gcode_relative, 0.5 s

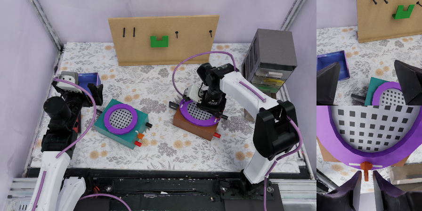R 277 -206 119, 1 1 -100, 95 -30 1, 19. L 306 276 285, 98 -17 -5, -17 -98 6, 88. Camera -173 12 972, 50 2 -87, 1 -100 -2

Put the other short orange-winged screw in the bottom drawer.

T1 G91 G1 X-0.5 Y-0.7 Z-1.0 A0.0 B0.0 C0.0 S19.1
